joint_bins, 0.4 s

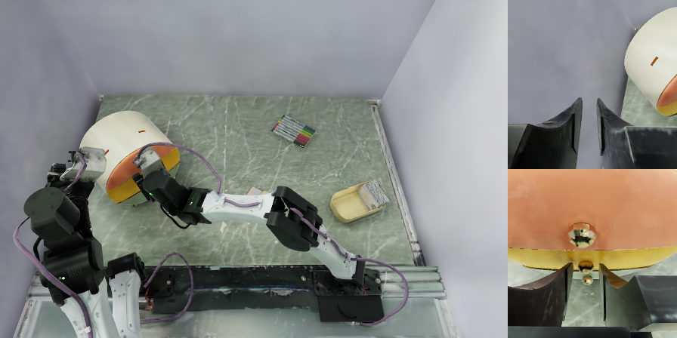R joints 72 132 104 8 29 9, 272 281 149, 72 63 -29, 66 -75 1, 33. L joints 20 24 59 -40 -5 40, 159 402 367, 90 42 -9, 27 -71 -64, 18. Camera -180 10 948, 52 -4 -85, -1 -100 4

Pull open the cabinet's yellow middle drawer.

128 128 127 130 126 128 98 128 128 128 128 128 128 57
